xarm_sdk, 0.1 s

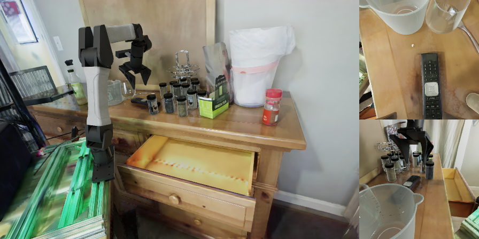R 210 312 124, -24 36 -90, 84 54 -1, 73. Camera 138 -588 360, 25 85 -46, 94 -33 -9
arm.set_servo_cartesian([209.9, 311.5, 124.3, -179.7, -25.6, 122.3])
arm.set_gripper_position(843)

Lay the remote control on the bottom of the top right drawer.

arm.set_servo_cartesian([214.3, 314.6, 115.9, -179.7, -24.6, 122.3])
arm.set_gripper_position(846)
